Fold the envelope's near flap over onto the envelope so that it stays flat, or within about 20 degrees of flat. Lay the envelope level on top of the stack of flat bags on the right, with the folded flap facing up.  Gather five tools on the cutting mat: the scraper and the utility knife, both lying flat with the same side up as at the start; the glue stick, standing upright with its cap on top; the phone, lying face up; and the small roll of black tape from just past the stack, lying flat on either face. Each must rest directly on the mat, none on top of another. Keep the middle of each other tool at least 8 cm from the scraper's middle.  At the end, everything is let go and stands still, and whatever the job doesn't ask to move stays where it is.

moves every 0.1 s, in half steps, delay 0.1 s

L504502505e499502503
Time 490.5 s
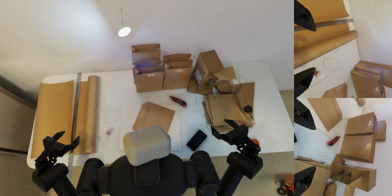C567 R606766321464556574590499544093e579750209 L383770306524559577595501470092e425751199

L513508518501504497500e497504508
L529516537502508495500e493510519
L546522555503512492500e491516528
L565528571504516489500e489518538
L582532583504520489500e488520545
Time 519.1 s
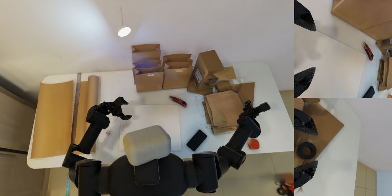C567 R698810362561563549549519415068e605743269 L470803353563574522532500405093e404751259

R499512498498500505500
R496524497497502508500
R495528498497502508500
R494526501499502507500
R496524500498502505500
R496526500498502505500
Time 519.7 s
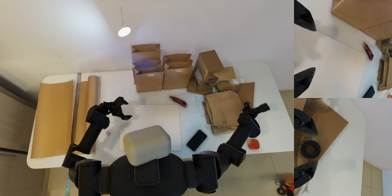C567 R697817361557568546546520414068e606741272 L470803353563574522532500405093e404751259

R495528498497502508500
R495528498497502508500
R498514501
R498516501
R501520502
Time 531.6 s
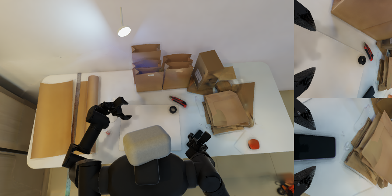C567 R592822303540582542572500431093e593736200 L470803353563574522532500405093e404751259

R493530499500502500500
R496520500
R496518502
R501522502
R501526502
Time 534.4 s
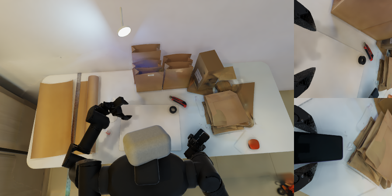C567 R591822303540582541571500430076e594737203 L470803353563574522532500405093e404751259

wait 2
R467500520501486502490e509506514
R386498559504448505490e532516544
R301496579505410506490e556522580
R275496550504394503490e565520600
R315502506501402497490e557508592
R388506485497436495490e537502564
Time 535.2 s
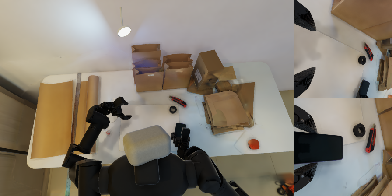C567 R550823312502582558600501495075e603739215 L470803353563574522532500405093e404751259

R456502492499474498490e514502529
R487498502
hold
hold
hold
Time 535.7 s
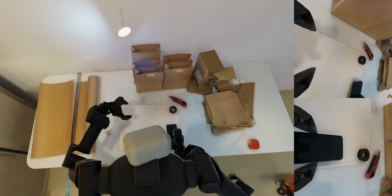C567 R544823311496582557600500507075e607739221 L470803353563574522532500405093e404751259

R498512501
R498524501
R499520498
R497516499
R498520501
R498518501
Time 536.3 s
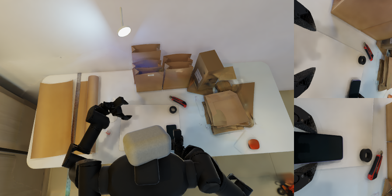C567 R544827311496582557600500507076e606740221 L470803353563574522532500405093e404751259

R498512501
R499512503
R498508501500500500518
R498504501500500500518
R498500501500500500516
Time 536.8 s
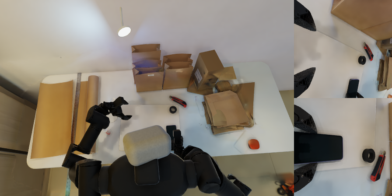C567 R544830311496582557600500507080e605741221 L470803353563574522532500405093e404751259

R497502499500500500508
hold
hold
hold
hold
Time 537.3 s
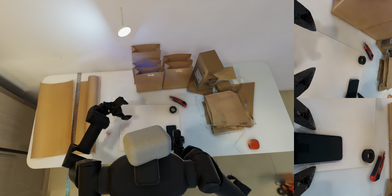C567 R544830312496582558600500507093e605741221 L470803353563574522532500405093e404751259

R502490499
R502476499
R501470502
R500472500500500500482
R502470499500500500482
R502470499500500500486
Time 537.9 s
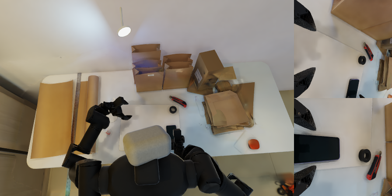C567 R544824312496582557600500507081e606740221 L470803353563574522532500405093e404751259

R502478499500500500494
R502490499
hold
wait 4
R496500506500498500500e498504505
R489502523503490501500e503506521
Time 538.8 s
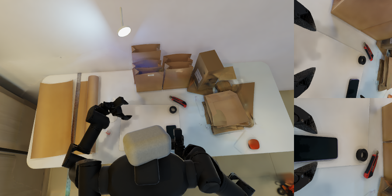C567 R544821311496582557600500507075e608739223 L470803353563574522532500405093e404751259

R481502549506480504500e509508542
R480506569508472503500e516508561
R483504586510466502500e519506577
R489498594509462500500e522500587
R504492600505462497500e522492593
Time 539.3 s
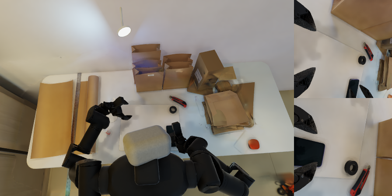C567 R538822327477579557594503534075e612739237 L470803353563574522532500405093e404751259

R517486605505464496500e523484595
R535476605503468496500e523474591
R546470597499472494500e522466583
R557462592499478494500e519462573
R557454582499484494500e518460560
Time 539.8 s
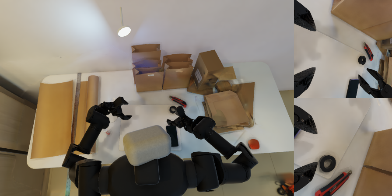C567 R546817350463580547580501560075e617733257 L470803353563574522532500405093e404751259

R555458565497488495500e513464547
R541464549498492496500e509472533
R530478530e507482519
R510490513e503492507
hold
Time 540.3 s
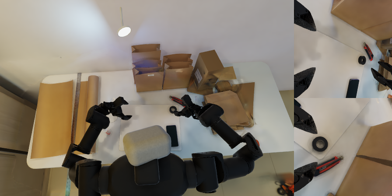C567 R555810360463582544576500565075e619727266 L470803353563574522532500405093e404751259

hold
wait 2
R499504507499498503500e498500505
R498510528500494504500e492502520
R501516553503490505500e484504536
R503520567503484505500e478504551
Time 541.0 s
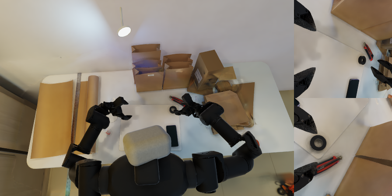C567 R555811364459581542574502567075e618727269 L470803353563574522532500405093e404751259

R511522570503480501500e474498561
R518518567503478496500e473492564
R527512556501476493500e474488561
R529506542498478492500e478486551
R522502527499488494500e485490534
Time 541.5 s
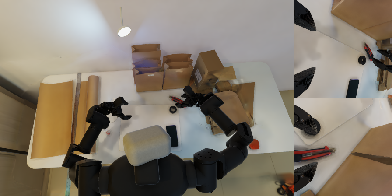C567 R558816378452581534559501581075e613726282 L470803353563574522532500405092e404751259

R509500514e493496514
hold
hold
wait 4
R500512500500496500500
R500524500500494500500
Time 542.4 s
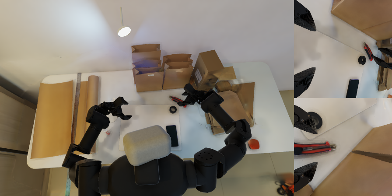C567 R560816381452582532555500584075e611725286 L470803353563574522532500405092e404751259

R502532499499494498500
R502526499
R500524500500498500500
R500526500
R501522497
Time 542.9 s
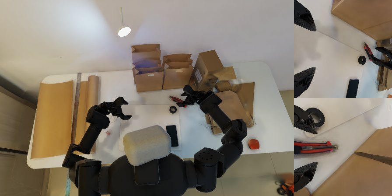C567 R560823382451582531552499586075e607728287 L470803353563574522532500405092e404751259

R502524495
R503526496
R502522495
R502518495
R501516497
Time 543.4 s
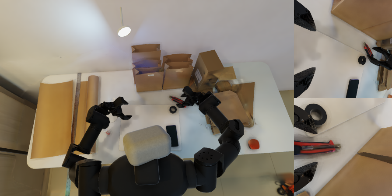C567 R560827381451582530552499585075e605730288 L470803353563574522532500405092e404751259

R500514496498500501460
R500508496498500501460
R503504496499500498460
R501502497499500498460
R501502497500500500460
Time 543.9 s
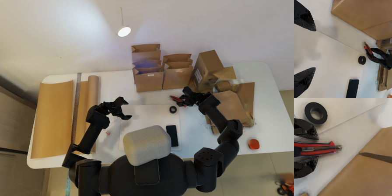C567 R560828381451582530552500586043e604731289 L470803353563574522532500405092e404751259

R501504497500500500460
R501504497500500500460
R504490498
R504478498
R499472503
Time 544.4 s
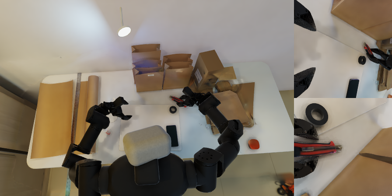C567 R561828380451582529552500586043e605730288 L470803353563574522532500405092e404751259

R494466505
R495462509
R496460511
R495470509
R495482509
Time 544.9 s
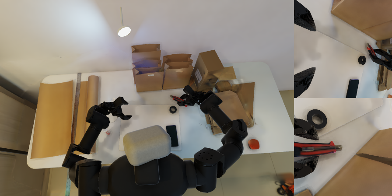C567 R560822380451582529552500586043e608727287 L470803353563574522532500405092e404751259

R497490508
R497492508
R497492508
R497490508
R498492505
R497496504
hold
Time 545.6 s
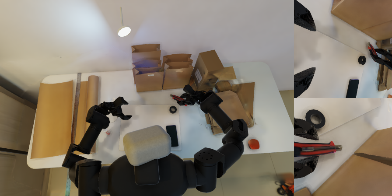C567 R560820380451582530552500586043e608727288 L470803353563574522532500405092e404751259

hold
R425486478498474501490e487502515
R299460427498428501490e465504539
R268450409501416502490e457504545
R375470447503456501490e476500525
R485498487501492497490
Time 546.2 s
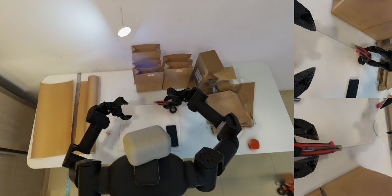C567 R527813368442581508513500599043e603727293 L470803353563574522532500405092e404751259

R510504497
R501502497
hold
R501504497
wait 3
R471518490498490501490e480510509
R416546469498470501490e442526528
R402552458500464500490e432530530
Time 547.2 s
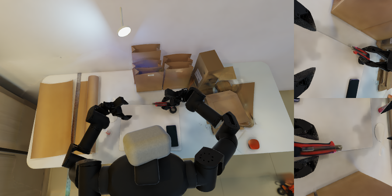C567 R520817365443582501502500600043e600728295 L470803353563574522532500405092e404751259

R448530474500482500490e465514515
R496508497
R507500505
hold
hold
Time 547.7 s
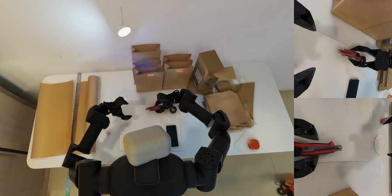C567 R513821362443582496493500600043e592732298 L470803353563574522532500405092e404751259

hold
R501512502
R501524502
R499530498
R499532494
R500526496
R500520496
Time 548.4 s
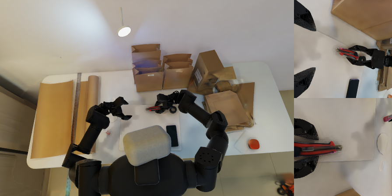C567 R513826362443582497494499600043e590733298 L470803353563574522532500405092e404751259

R500510496500500500520
R500506496500500500520
R500504496500500500518
R500504496498500501508
R500502496
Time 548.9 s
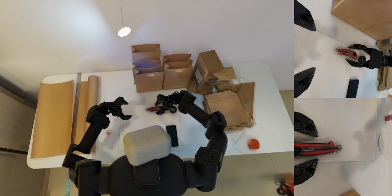C567 R513828362442582497494499600061e590734298 L470803353563574522532500405092e404751259

R501502497
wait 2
R499488498
R500476500
R499468503
R500468504
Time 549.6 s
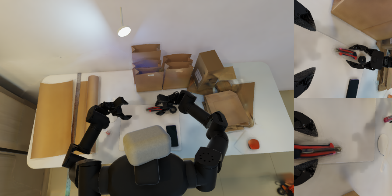C567 R513825361443582496494501600062e591733298 L470803353563574522532500405092e404751259

R500468504502498499531
R500468504502498499531
R498466505503500501523
R499466503500500500509
R500476504
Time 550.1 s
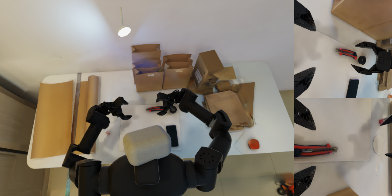C567 R514818361443582496494501600093e594730298 L470803353563574522532500405092e404751259

R498486505
R502494504
R501496502
R499496503
R500496504
R500496504
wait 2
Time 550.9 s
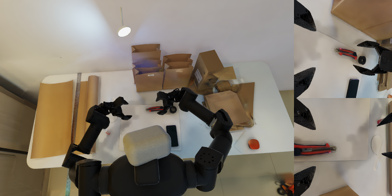C567 R513816362443582496493500600093e596729298 L470803353563574522532500405092e404751259

hold
R511488499e513494494
R534460493501502502500e541478485
R560428482e572456470
R577406472e587440459
R573400458e585434451
R560416454e570442451
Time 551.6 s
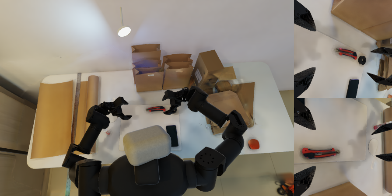C567 R526801357442582496495501600093e608721292 L470803353563574522532500405092e404751259

R536448463502498499500e542462467
R512478483e516484488
R500494496
hold
hold
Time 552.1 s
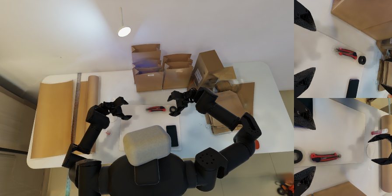C567 R533791351442582497494500600093e617713286 L470803353563574522532500405092e405752258

hold
L494506505498494501500e506504499
L469520515496482506500e518512496
L439536525493464514500e534522488
L411548523488448517500e548530484
L395554508484436517500e558534477
L380558486482430518500e562532473
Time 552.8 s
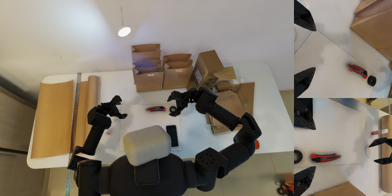C567 R533791351442582497494500600093e617713286 L453812357545583533559500419092e412756256

L384554460480430514500e561528471
L397548443481436511500e555524472
L421538442486448507500e546516476
L456524459490468503500e530510484
L485510483496486500500e513504494
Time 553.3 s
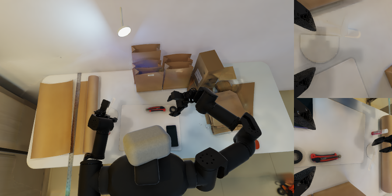C567 R533791351442582497494500600093e617713286 L426824347514592536593500462092e425762250

L500502496
hold
hold
hold
L501512497500502500500
L501524497500506500500
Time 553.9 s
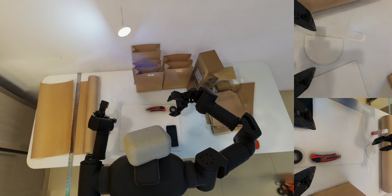C567 R533791351442582497494500600093e617713286 L425825346513593535594500465092e426762249

L503526496
L499524498498502501500
L502524499500504500500
L502516499
L501514497
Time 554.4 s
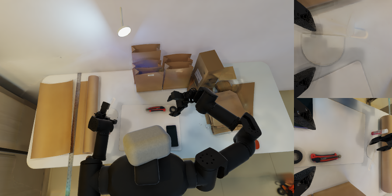C567 R533791351442582497494500600093e617713286 L426831345514593535592500462092e427763248

L500512500
L499512498
L500512500
L502508499500500500471
L502502499500500500471e489498501
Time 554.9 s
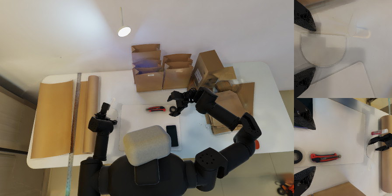C567 R533791351442582497494500600093e617713286 L425833345514593535592500462090e428763248

L500502500500500500476e489498501
L499506494498500501482
L499506494498500501482
L499506494498500501482
L499494494
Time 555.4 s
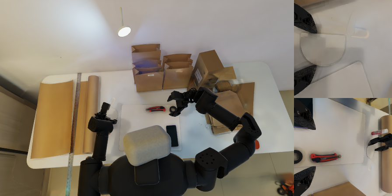C567 R533791351442582497494500600093e617713286 L426832346515592536592500462083e427763248

L499482494
L502476499
L503470505
L501466506
L501464506
